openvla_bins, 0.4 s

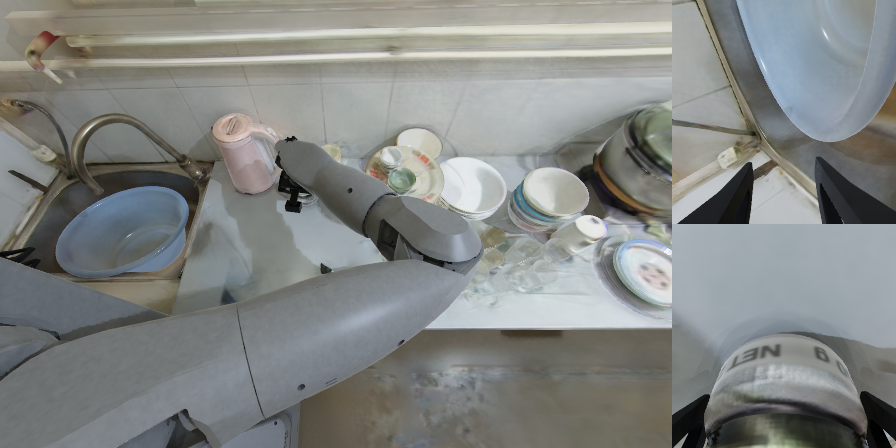R -101 -103 868, 6 34 94, -99 -13 11, 88. L -834 88 730, 9 -48 87, -25 84 48, 38. Camera 733, -2 -49 -87

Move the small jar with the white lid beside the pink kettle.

127 121 112 128 128 128 255 128 128 128 128 128 128 107
